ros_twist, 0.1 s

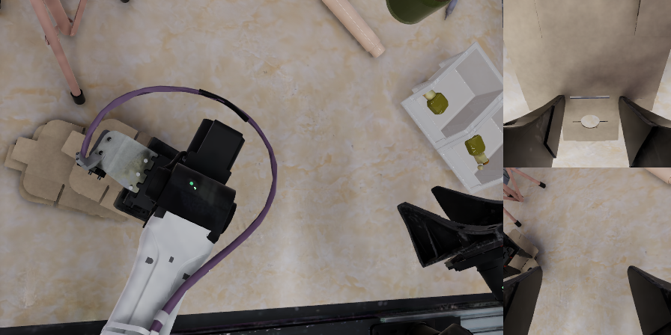R 282 -155 251, 87 37 -33, 22 -88 -43, 91. L 296 174 61, 13 25 -96, 88 -47 0, 59. Camera 302 199 703, 5 -24 -97, -1 -97 24

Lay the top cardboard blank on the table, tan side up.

right_twist: {linear: {x: 0.000, y: 0.000, z: 0.000}, angular: {x: 0.00, y: 0.00, z: 0.00}}
right_gripper: {position: 0.091}
left_twist: {linear: {x: -0.045, y: -0.100, z: -0.001}, angular: {x: -0.01, y: 0.05, z: -0.75}}
left_gripper: {position: 0.054}
